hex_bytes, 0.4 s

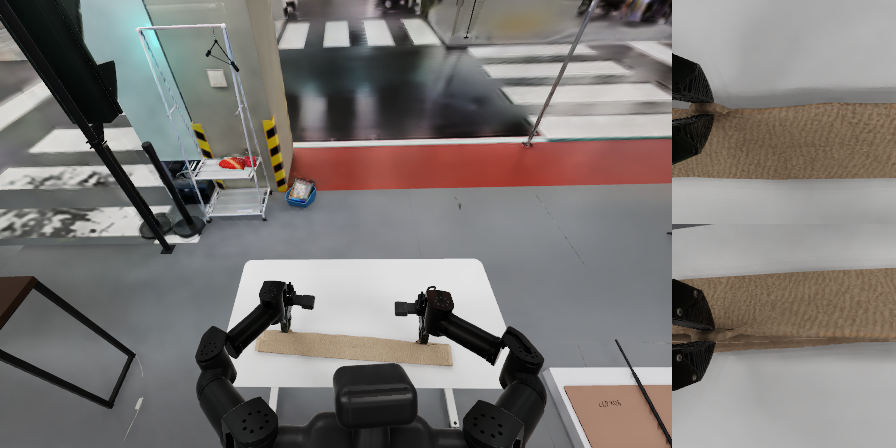R 308 1230 501, -2 99 -16, 11 16 98, 9. L -239 1235 557, -1 98 -17, -11 -18 -98, 9. Camera 1281, -2 73 68, 100 3 0

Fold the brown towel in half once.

802879860800800800FFF803786861800800800FFF
